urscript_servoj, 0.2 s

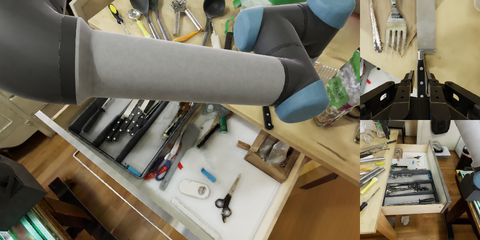R joints -221 -40 59 -108 -91 -78, 680 -426 281, -2 0 -100, 60 -80 -1, 19. Camera 241 -459 833, 35 29 -89, 65 -76 0
servoj([-3.8640, -0.7035, 1.0318, -1.8821, -1.5879, -1.3623])
rq_move(197)

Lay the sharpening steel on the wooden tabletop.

servoj([-3.8640, -0.7084, 1.0285, -1.8787, -1.5881, -1.3622])
